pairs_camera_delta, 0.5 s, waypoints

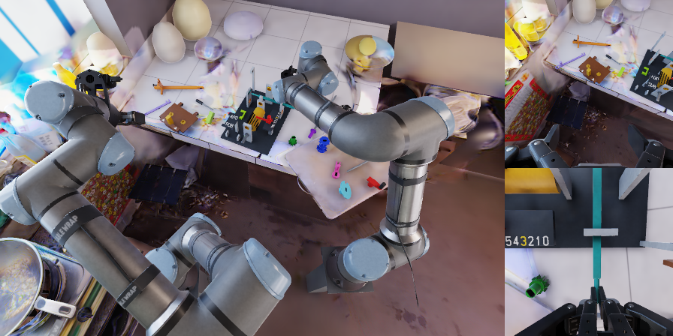R 211 -271 1222, 2 46 89, 42 -81 41, 7. L -369 -131 785, -3 -4 100, 100 -6 3, 88. Camera 1068, -2 -47 -89

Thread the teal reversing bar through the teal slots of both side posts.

R: position x=-8 y=-3 z=+2 rotation rx=+0.0 ry=+0.7 rz=-0.3 grip=-7
